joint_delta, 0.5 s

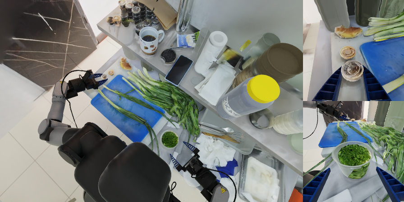R joints 14 -46 -3 -113 63 -70 1, 240 -133 81, 16 94 -29, 99 -17 0, 102. L joints 24 48 34 -73 -54 -58 0, 307 552 49, 87 -27 -42, -29 -96 0, 39. Camera 139 -13 1014, 24 19 -95, 63 -78 0

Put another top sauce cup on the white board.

R500500500500500500500501 L488494492519497496516493
